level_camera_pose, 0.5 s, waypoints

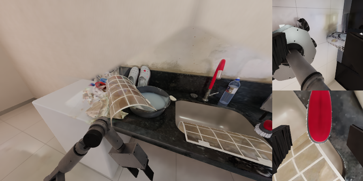R 727 379 336, 31 93 19, 57 -3 -82, 72. L 34 519 168, 54 81 -23, 75 -59 -29, 72. Base. Camera 477, 0 50 87, 100 -1 0
R682595334531593519557497418072 L508630292554581477575441471072 B500500500

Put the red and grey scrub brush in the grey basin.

R689609338531594516555496416072 L509630292
